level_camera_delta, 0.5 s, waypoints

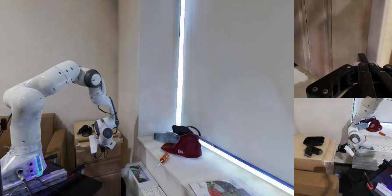R -371 590 1301, -34 61 71, -28 -79 55, 0. Camera 530, 0 13 99, 100 -3 0

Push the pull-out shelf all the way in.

R469496561501500502500
